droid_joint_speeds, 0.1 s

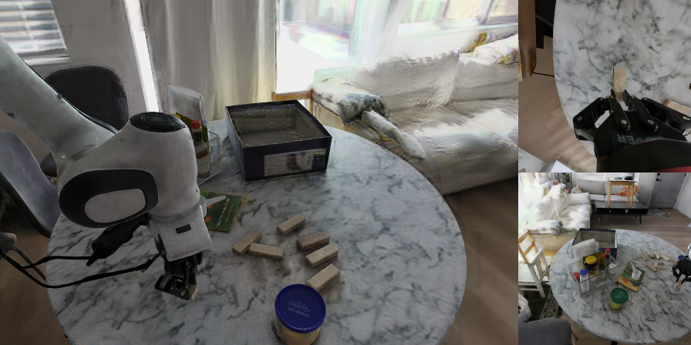R joints -18 16 -6 -137 3 153 47, 454 -206 44, -3 0 -100, 96 28 -3, 24. Camera 222 -531 569, 68 47 -57, 57 -82 0

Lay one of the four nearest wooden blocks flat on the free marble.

[-0.03, 0.07, 0.03, -0.02, 0.04, 0.10, -0.10, 1.00]
